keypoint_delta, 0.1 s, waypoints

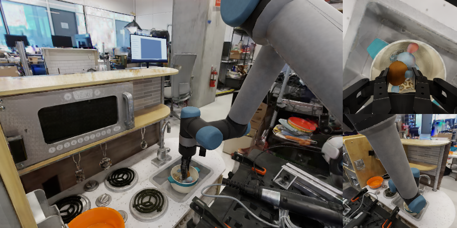R 87 513 601, 1 100 1, -27 1 -96, 37. Camera 572, 2 37 93, 100 -5 0

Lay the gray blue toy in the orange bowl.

R500488500490501465510500535
